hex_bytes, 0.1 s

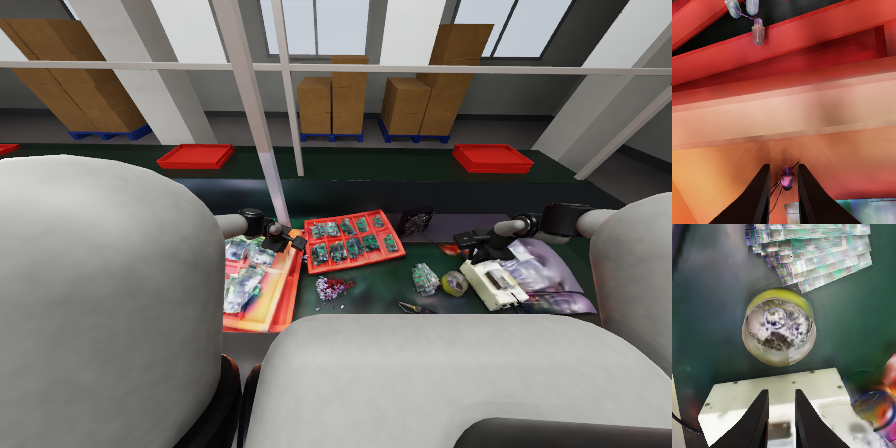R 432 496 327, -10 100 0, -3 0 100, 13. L -202 586 434, 0 99 14, -33 13 -93, 15. Base. Camera 669, 1 72 70, 100 -1 0

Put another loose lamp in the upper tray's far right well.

800800800800800800D718127F47B980F7E07E2C4E800800800
